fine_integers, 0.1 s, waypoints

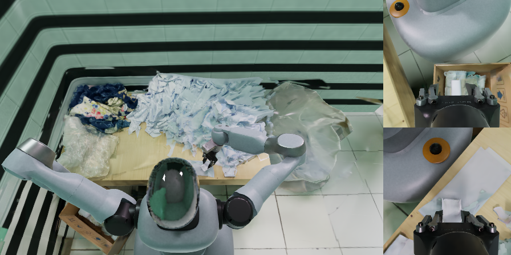R 361 -137 28, -18 20 -96, 79 62 -2, 37. L 146 411 52, -7 -35 -93, -88 46 -11, 58. Camera -177 -46 1306, 54 0 -84, -2 -100 0
36071,-13654,2818,-12619,-25942,-1484,3682,14643,41138,5224,14612,-24713,4001,5778

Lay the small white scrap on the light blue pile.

39617,-15471,9897,-14587,-24492,-2930,1818,14680,41167,5287,14793,-24638,4006,5786
